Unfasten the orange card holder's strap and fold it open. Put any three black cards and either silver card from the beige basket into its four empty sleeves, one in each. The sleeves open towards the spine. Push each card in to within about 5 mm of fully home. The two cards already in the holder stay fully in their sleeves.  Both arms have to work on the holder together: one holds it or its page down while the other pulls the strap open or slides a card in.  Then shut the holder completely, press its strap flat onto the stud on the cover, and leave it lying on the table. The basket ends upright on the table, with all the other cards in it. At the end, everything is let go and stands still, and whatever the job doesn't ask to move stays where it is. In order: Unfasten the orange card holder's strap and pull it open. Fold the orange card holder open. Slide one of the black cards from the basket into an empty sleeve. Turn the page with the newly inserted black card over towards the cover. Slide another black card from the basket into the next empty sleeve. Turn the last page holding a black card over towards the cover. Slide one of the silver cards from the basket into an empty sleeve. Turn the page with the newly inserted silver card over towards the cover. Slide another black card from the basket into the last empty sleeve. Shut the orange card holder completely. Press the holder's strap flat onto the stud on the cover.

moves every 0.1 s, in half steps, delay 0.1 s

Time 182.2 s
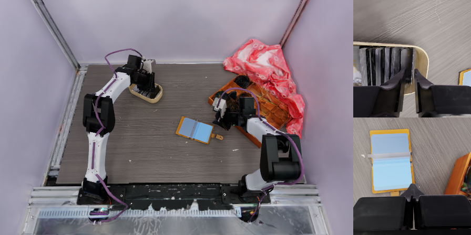C561 R538728369426555539543493590000 L466731418550577540585466459017

R503544465482496505500 L509484506509502499500
R503538467483496504500 L509492503507502500500
R501534468482496505500 L508492502507502500500
R499532469483496504500 L507488503507502500500
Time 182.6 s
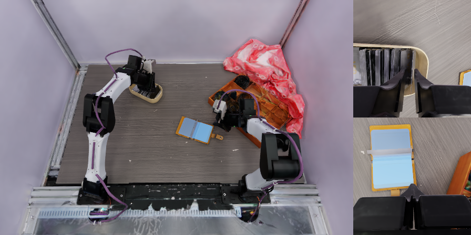C561 R538729368426555538542494591000 L466732418550577540584467458017

R499532469482496505500 L505486504507500500500
R499532469482498505500 L502484506507500500500
R500530471482498505500 L500482504506500501500
R498520475488498503500 L500484504
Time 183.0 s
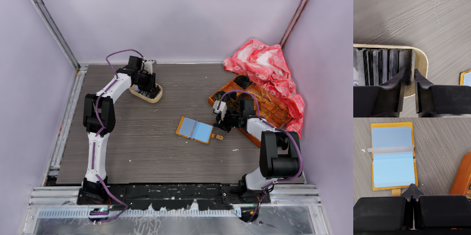C561 R539732366425556535541498591000 L467732418550576540584467458017

R497508485492498503500 L500484504
R498502494 L502486503
L504490502
L504494502
